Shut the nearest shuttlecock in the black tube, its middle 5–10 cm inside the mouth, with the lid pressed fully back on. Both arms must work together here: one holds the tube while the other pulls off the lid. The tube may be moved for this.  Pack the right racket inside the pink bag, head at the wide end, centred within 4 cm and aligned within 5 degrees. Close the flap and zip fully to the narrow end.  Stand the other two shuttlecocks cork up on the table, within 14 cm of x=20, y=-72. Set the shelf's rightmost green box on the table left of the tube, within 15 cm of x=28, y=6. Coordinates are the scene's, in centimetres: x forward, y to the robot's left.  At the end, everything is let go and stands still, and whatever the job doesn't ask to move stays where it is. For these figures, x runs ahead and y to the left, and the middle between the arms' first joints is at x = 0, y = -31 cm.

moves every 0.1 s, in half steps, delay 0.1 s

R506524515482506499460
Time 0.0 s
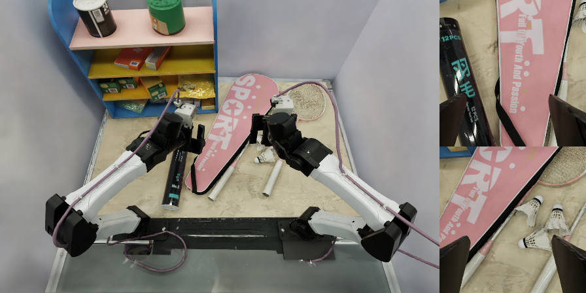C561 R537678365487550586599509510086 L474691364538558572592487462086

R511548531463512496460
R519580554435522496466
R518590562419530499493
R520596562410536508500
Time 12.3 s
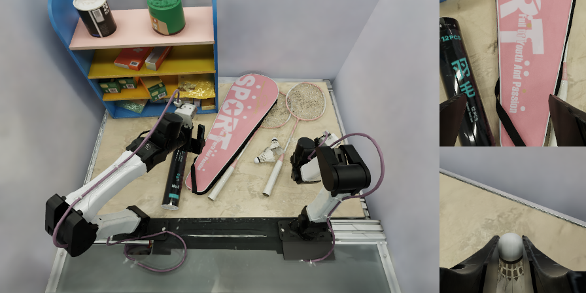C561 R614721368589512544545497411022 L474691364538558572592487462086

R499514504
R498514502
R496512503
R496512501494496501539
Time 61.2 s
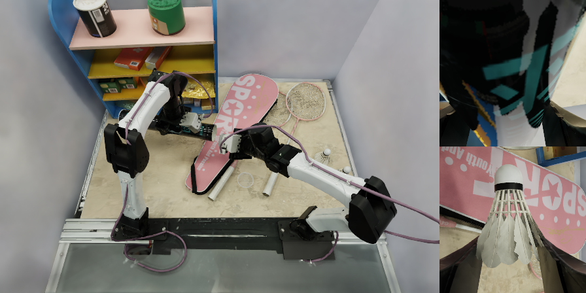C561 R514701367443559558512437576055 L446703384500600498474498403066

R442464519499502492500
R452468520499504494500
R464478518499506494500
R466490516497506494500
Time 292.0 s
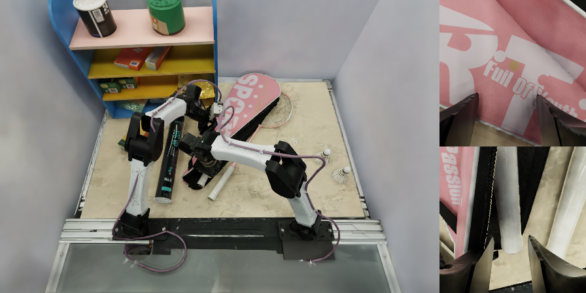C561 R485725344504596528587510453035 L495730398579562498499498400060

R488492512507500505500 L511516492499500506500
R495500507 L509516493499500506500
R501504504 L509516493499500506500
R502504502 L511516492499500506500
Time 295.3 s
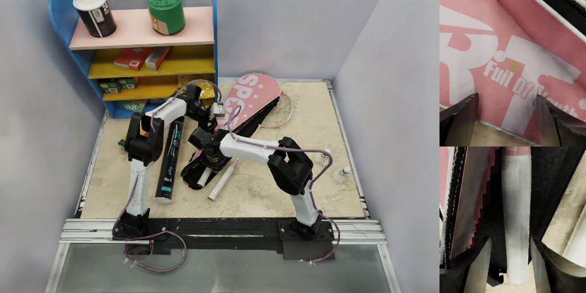C561 R487731353495595531588519457041 L495730398579562498499498400060

R507538495489498496500 L511516492499500506500
R507534495489498496500 L509516493499500506500
R507522495493498497500 L509516493499500506500
R501508496 L509516493499500506500
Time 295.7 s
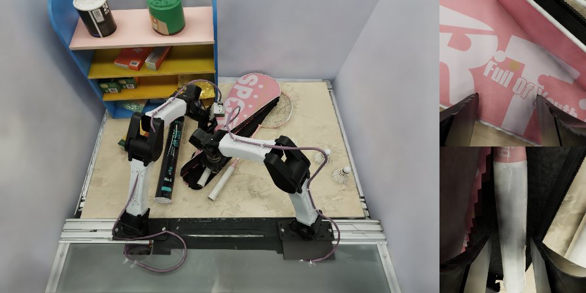C561 R487736353496596527589516457041 L495730398579562498499498400060

L511516492497500507500
L509516493497500507500
L509516493499500506500
L511516492499500506500
L509516493499500506500
R502498498500500500460 L509516493497500507500
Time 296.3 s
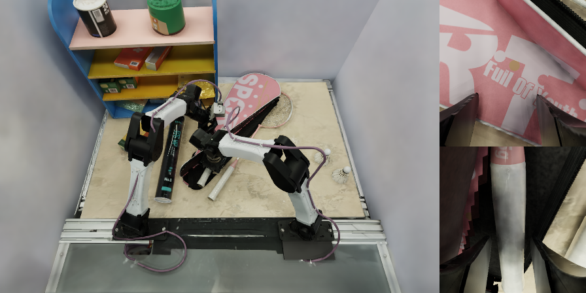C561 R488736353496596527589516457041 L495730398579562498499498400060

R502498498500500500460 L509516493499500506500
R502498500500500500471 L509516493497500507500
R502496500500500500476 L511516492499500506500
R502496500500500500476 L509516493499500506500
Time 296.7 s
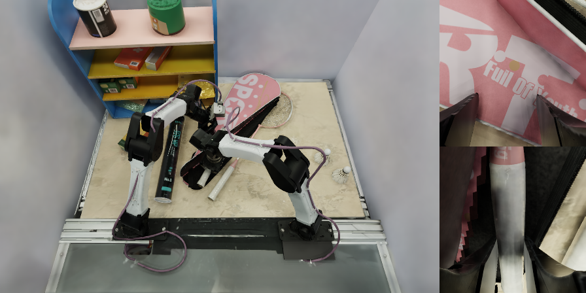C561 R488737353496596527589516457025 L495730398579562498499498400060

R500496500500500500475 L509516493499500506500
R498496502500502500490 L509516493499500506500
R494496503 L511516492499500506500
R491496506500506500490 L509516493497500507500
R487496508500508500490 L509516493499500506500
R485496510500508500490 L509516493499500506500
R480496515500510502490 L509516493499500506500
R482498513500508502490 L509516493499500506500
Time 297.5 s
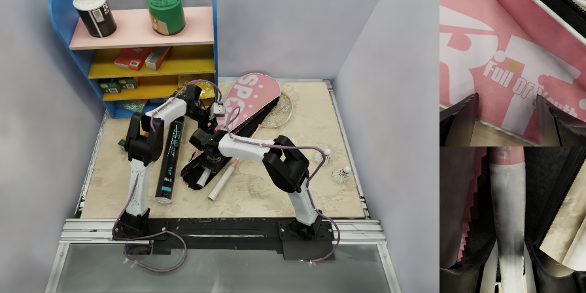C561 R487736353496596526589515456025 L495730398579562498499498400060

R486498512500508500490 L509516493499500506500
R487498510502506500490 L509516493499500506500
R487498510502506500490 L509516493499500506500
R489498510502506502490 L509516493499500506500
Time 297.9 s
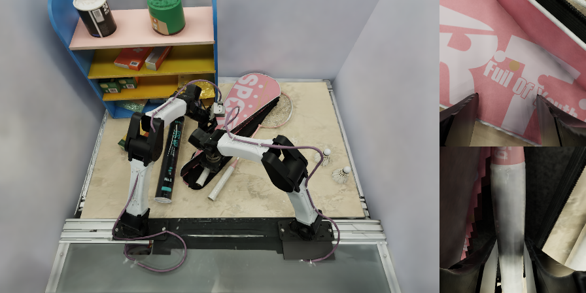C561 R487736353497596526588515456025 L495730398579562498499498400060

R489498510502506502490 L511516492499500506500
R489498508 L511516492499500506500
R493498507 L509516493499500506500
R497498505 L509516493499500506500
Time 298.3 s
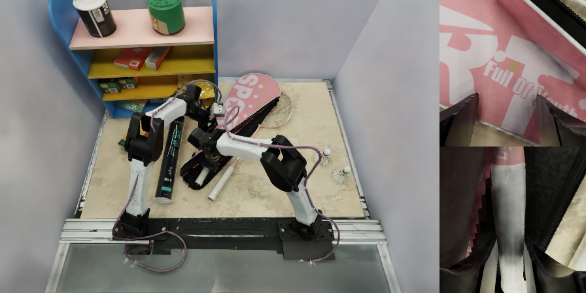C561 R486736354496596526587516454025 L495730398579562498499498400060

L509516493499500506500
L509516493497500507500
L509516493499500506500
L509516493499500506500
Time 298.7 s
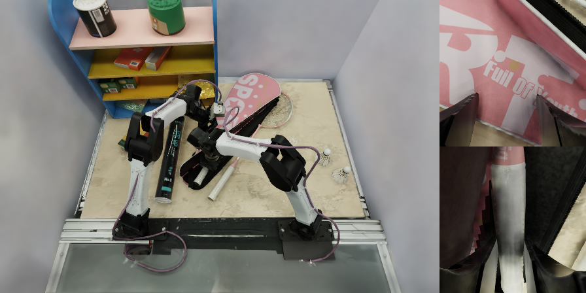C561 R485737354496596526587516453025 L495730398579562498499498400060

L511516492497500507500
L509516493499500506500
R500498502502500500520 L509516493499500506500
R500498500502500500520 L509516493499500506500
R500498500500500498520 L509516493499500506500
R504500497 L509516493497500507500
R504500497 L509516493499500506500
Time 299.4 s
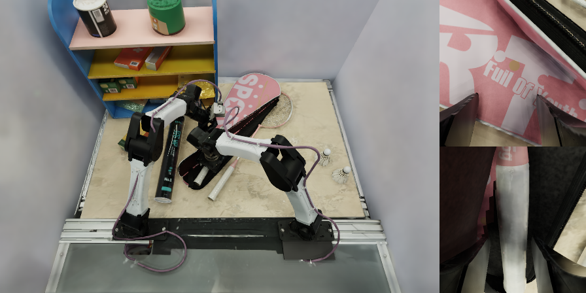C561 R485736355496596527587517453044 L495730398579562498499498400060

L509516493499500506500
L509516493499500506500
L509516493499500506500
L509516493499500506500
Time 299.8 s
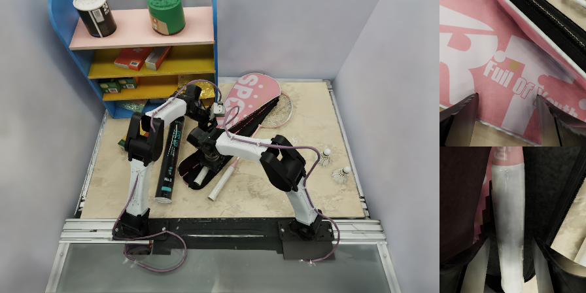C561 R485736355497596527587516453044 L495730398579562498499498400060

L509516493499500506500
L509516493499500506500
L509516493499500506500
L509516493499500506500
L509516493499500506500
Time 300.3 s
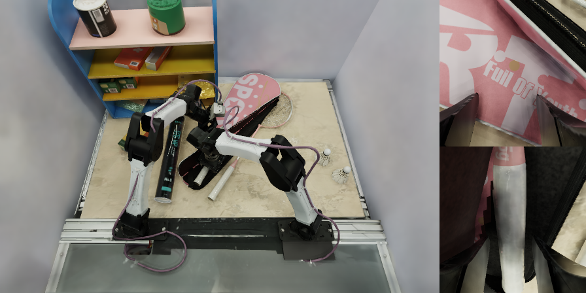C561 R485736355497596527587516453044 L495730398579562498499498400060

L509516493499500506500
L509516493499500506500
L509516493499500506500
L509516493497500507500
L509516493499500506500
L509516493499500506500
R500490498 L509516493499500506500
R500478498 L509516493497500507500
R498468498 L509516493499500506500
R500462498 L509516493499500506500
R502450498 L509516493499500506500
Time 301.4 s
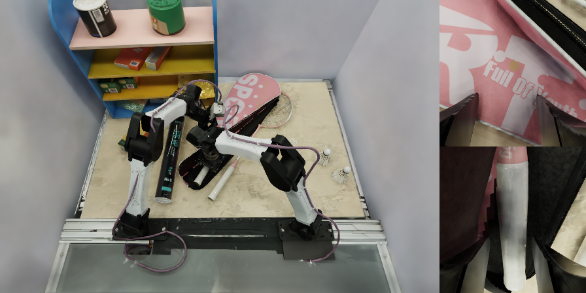C561 R485734355497596527587516453044 L495730398579562498499498400060

R503442495 L509516493497500507500
R503428495 L509516493499500506500
R505420495 L509516493499500506500
R507436493 L509516493499500506500
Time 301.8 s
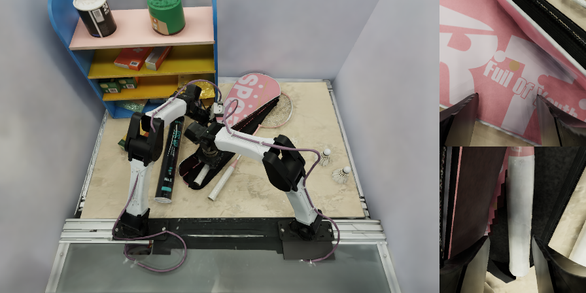C561 R484727356498596527587515453044 L495730398579562498499498400060

R509454493 L509516493499500506500
R511468490 L509516493499500506500
R507470493 L509516493499500506500
R503470495503500506500 L509516493499500506500
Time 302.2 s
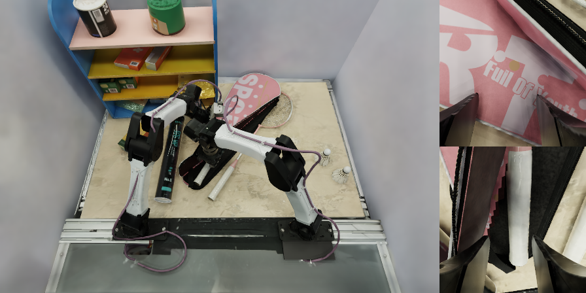C561 R485725355499597525587513453044 L495730398579562498499498400060

R502470498505500505500 L509516493499500506500
R500472498505500505500 L509516493499500506500
R502478498 L509516493499500506500
R504492497 L509516493499500506500
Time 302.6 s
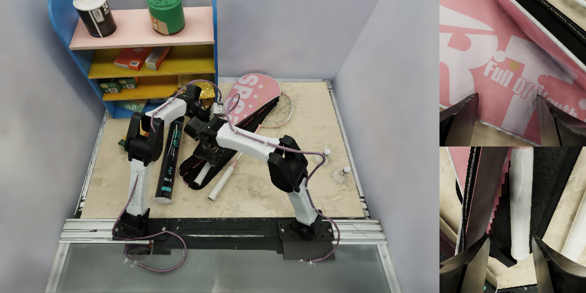C561 R484721355496596527587517453044 L495730398579562498499498400060

R503506495 L509516493499500506500
R503514495 L509516493499500506500
R503514495 L509516493497500507500
R504514497 L509516493499500506500
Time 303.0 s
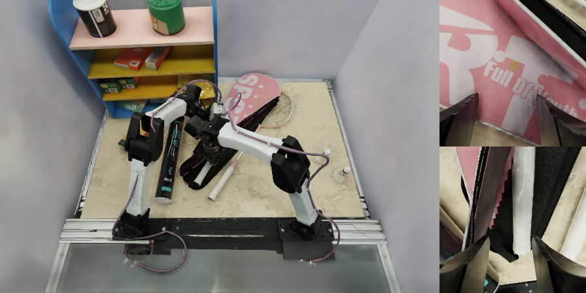C561 R485720355496596528587517453044 L495730398579562498499498400060

R504512497 L509516493499500506500
R502510500 L509516493499500506500
R502508500 L509516493499500506500
R500506502 L509516493499500506500
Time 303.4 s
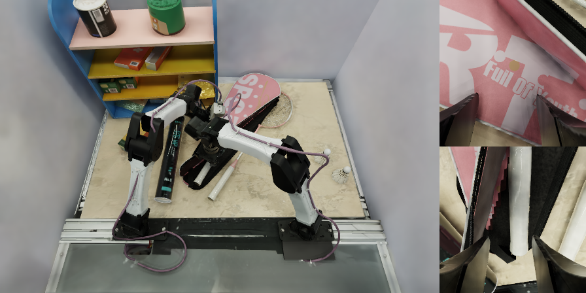C561 R485721355497596527587516453044 L495730398579562498499498400060

R500506502 L509516493499500506500
R500506502 L509516493499500506500
R500506502 L509516493499500506500
R500506502 L509516493499500506500
R500506502 L509516493497500507500
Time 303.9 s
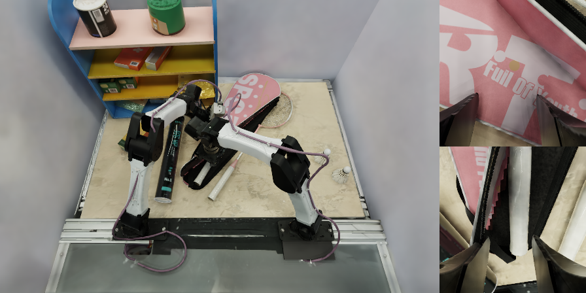C561 R485721355497596527587516453044 L495730398579562498499498400060

R500504502 L509516493499500506500
R500504502 L509516493499500506500
R500504500 L509516493499500506500
L509516493497500507500
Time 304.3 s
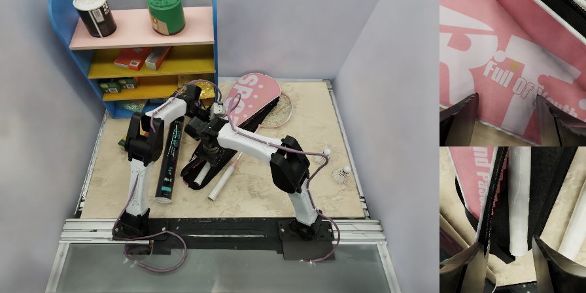C561 R485721355497596527587516453044 L495730398579562498499498400060

L509516493499500506500
L509516493499500506500
L509516493499500506500
R513500492 L509516493499500506500
R530500483 L509516493499500506500
R542504473 L509516493499500506500
R543488475503500508500 L509516493499500506500
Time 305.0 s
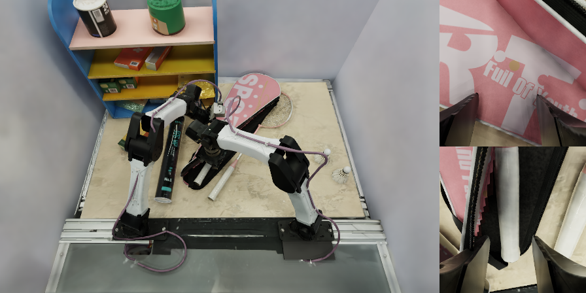C561 R489726352502597524587510453044 L495730398579562498499498400060

R530470483508500515500 L509516493499500506500
R524468488509500517500 L509516493499500506500
R523476490508500515500 L509516493499500506500
R524486488506500513500 L509516493499500506500
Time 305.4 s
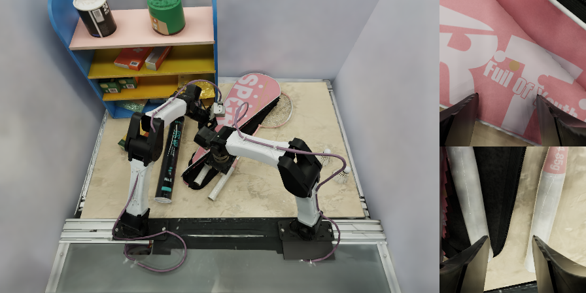C561 R496726347502597524588509453044 L495730398579562498499498400060

R526486488506500511500 L509516493499500506500
R527478490506500513500 L509516493497500507500
R519472495506500513500 L509516493499500506500
R510470500506500513500 L509516493499500506500
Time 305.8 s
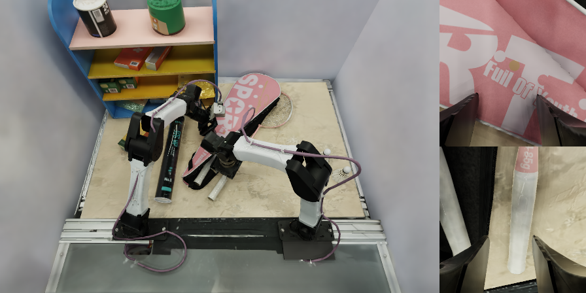C561 R502728343503597524588509453044 L495730398579562498499498400060

R506472501506500511500 L509516493499500506500
R506478499506500511500 L509516493499500506500
R512478496504500510500 L509516493499500506500
R512476498504500510500 L509516493499500506500
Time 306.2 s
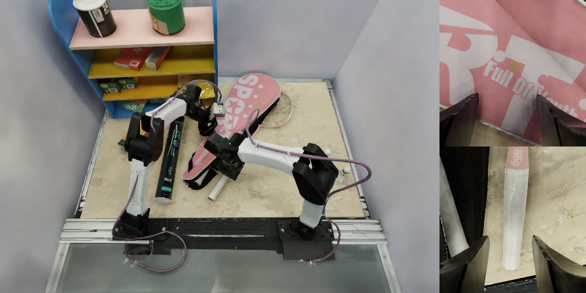C561 R504727342501597525587511453044 L495730398579562498499498400060

R510472500504500510500 L509516493499500506500
R512476498504500510500 L509516493499500506500
R510480498504498510500 L509516493497500507500
R506482501503498508500 L509516493497500507500
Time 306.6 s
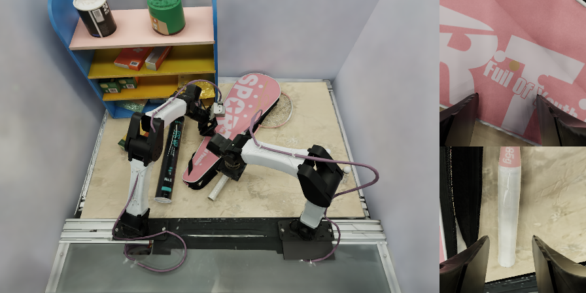C561 R506725340501597525587512453044 L495730398579562498499498400060

R501482504504498510500 L509516493499500506500
R497482507504500510500 L509516493499500506500
R497482507504500510500 L509516493499500506500
R497482507504500510500 L509516493499500506500
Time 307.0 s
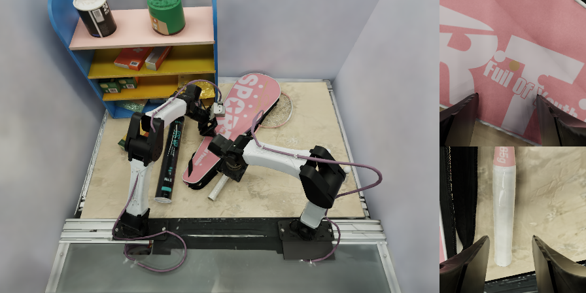C561 R507725340501597525588512453044 L495730398579562498499498400060

R497482507503500508500 L509516493499500506500
R497488505501500506500 L511516492497500507500
R496496501 L509516493499500506500
R498502498 L509516493499500506500
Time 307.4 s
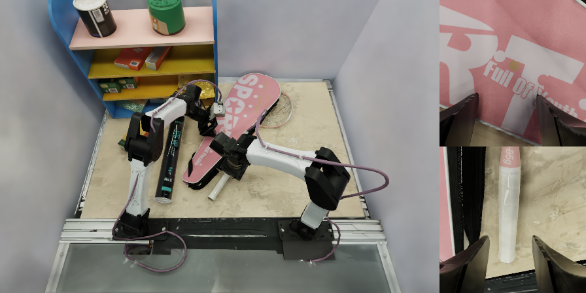C561 R507723341498596528587516453044 L495730398579562498499498400060

R497502496 L509516493499500506500
R497504496 L509516493499500506500
R500504498 L509516493499500506500
L509516493499500506500
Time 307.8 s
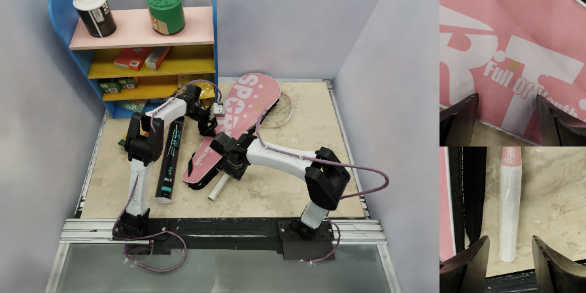C561 R506723341497596527587516453044 L495730398579562498499498400060

L509516493499500506500
L509516493499500506500
R483502519500500498468 L509516493499500506500
R466502540500500498468 L509516493499500506500
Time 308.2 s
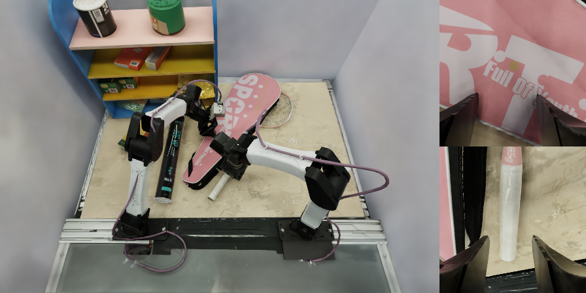C561 R506723341497596527587516453037 L495730398579562498499498400060

R449502559500500500476 L509516493499500506500
R438500571 L509516493499500506500
R443502564 L509516493499500506500
R450504555 L509516493497500507500
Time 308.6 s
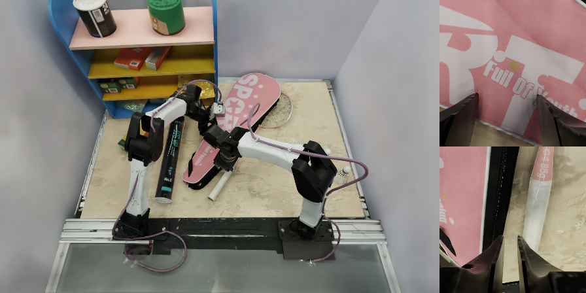C561 R498723351496596528586518453013 L495730398579562498499498400060

R467504536 L509516493499500506500
R484518517497498494500 L509516493499500506500
R495526505497498494500 L509516493499500506500
R496528503 L509516493499500506500
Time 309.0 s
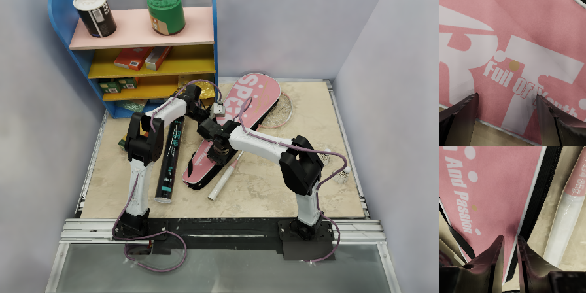C561 R494725355495596528587518453013 L495730398579562498499498400060

R496532503 L509516493499500506500
R495534505 L511516492499500506500
R495538505 L509516493499500506500
R493540505 L509516493499500506500
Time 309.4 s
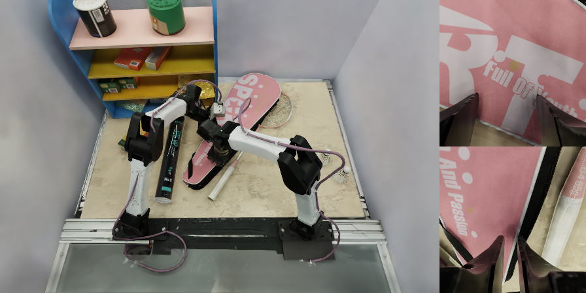C561 R494726355497596527587516454013 L495730398579562498499498400060

R493538507 L509516493499500506500
R493540507 L509516493
R491542507 L509516493499500506500
R491540507 L509516493497500507500
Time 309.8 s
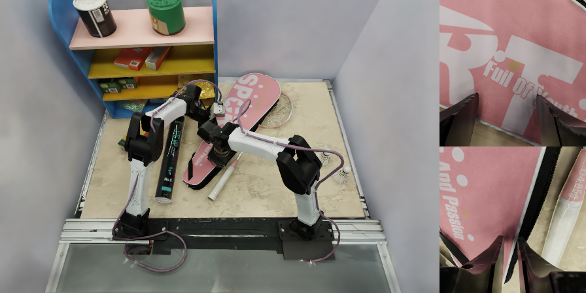C561 R495728355497596526587516454013 L495730398579562498499498400060

R489534510 L509518493497500507500
R489532510 L509518493497500507500
R489530510 L509518493499500506500
R489530510 L509518493499500506500
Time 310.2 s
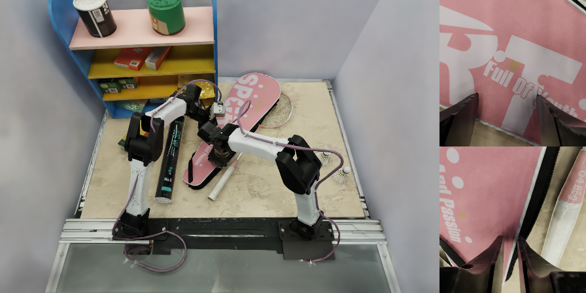C561 R495729354497596526587515454013 L495729398579562498499498400060

R489530510 L509520493499500506500
R489526510 L509520493499500506500
R488518512 L509520493499500506500
R487518510 L509522493497500507500
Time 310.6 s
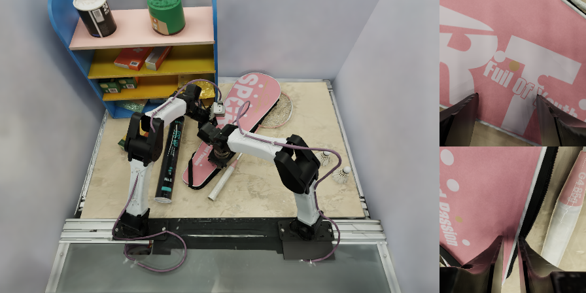C561 R495731354498597525588514454014 L495729398579561498499498400060

R487518510 L509522493497500507500
R487518510 L509520493497500507500
R487516510 L509520493499500506500
R487516510 L509522493499500506500
R487516510 L509522493497500507500
R488516512 L509522493497500507500
R487516510 L509522493499500506500
R487516510 L509522493497500507500
R489512510 L509522493497500507500
R491508507 L509522493499500506500
R493504507 L509522493499500506500
R495500505 L509522493497500507500
R495500505 L509522493497500507500
R495500505 L509522493499500506500
R495500505 L509522493499500506500
R495500505 L509522493497500507500
R495502505 L509522493497500507500
R495500505 L509522493497500507500
R495500505 L509522493497500507500
R495500505 L509522493499500506500
R495500505 L509522493497500507500
R495500505 L509522493497500507500
R495500505 L509522493497500507500
R495500505 L509520493499500506500
R495500505 L509522493497500507500
R495494505 L509522493497500507500
R495486505 L509522493497500507500
R495476505 L509522493499500506500
R495468505 L509522493497500507500
R495450505 L509522493497500507500
R495434505 L509520493499500506500
R495436505 L509522493499500506500
R497446505 L509520493497500507500
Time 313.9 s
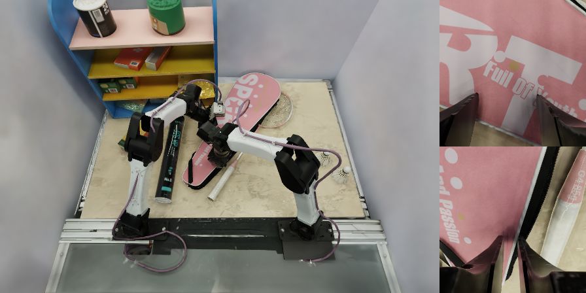C561 R495728354498597525588514454013 L495729398579561498499498400060

R498458502 L509520493497500507500
R498462502 L509518494499500506500
R498462502 L509518494499500506500
R498462502 L509518494499500506500
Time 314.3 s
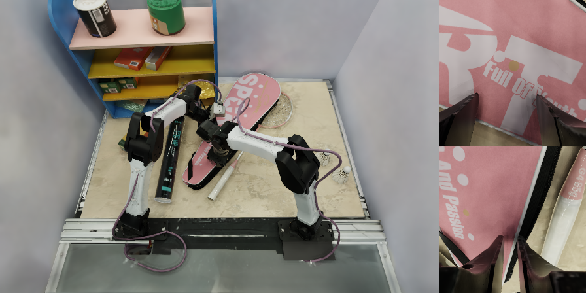C561 R494727355498597525588514454013 L495730398579562498499498400060

R500466502 L509518494499500506500
R502474500 L509518494499500506500
R504480497 L509518494499500506500
R504484497 L509518494499500506500
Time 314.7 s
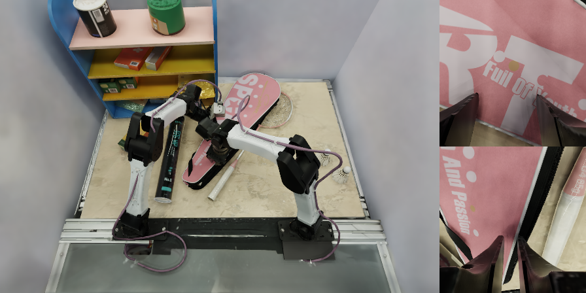C561 R494724355497596526587515454013 L495730398579562498499498400060

R504488501 L509518494499500506500
R504494501 L509518494499500506500
L509518494499500506500
L509518494499500506500
